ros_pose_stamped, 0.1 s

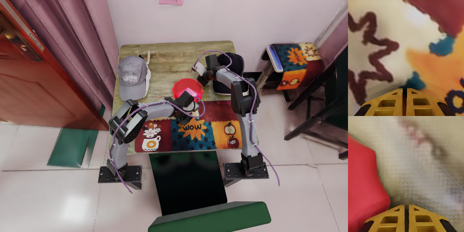R 566 -130 14, 48 34 -81, 74 -65 17, 0. L 287 -32 15, 19 -34 -92, -78 -62 7, 0. Camera -179 30 951, 46 1 -89, -2 -100 -2
right_pose: {position: {x: 0.5662, y: -0.1304, z: 0.0136}, orientation: {x: -0.855, y: -0.415, z: -0.308, w: 0.050}}
right_gripper: {position: 0.0000}
left_pose: {position: {x: 0.2865, y: -0.0319, z: 0.0153}, orientation: {x: 0.887, y: -0.418, z: 0.159, w: 0.114}}
left_gripper: {position: 0.0000}

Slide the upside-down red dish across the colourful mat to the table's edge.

right_pose: {position: {x: 0.5678, y: -0.1285, z: 0.0213}, orientation: {x: -0.850, y: -0.417, z: -0.318, w: 0.049}}
left_pose: {position: {x: 0.2975, y: -0.0264, z: 0.0072}, orientation: {x: 0.891, y: -0.407, z: 0.168, w: 0.108}}
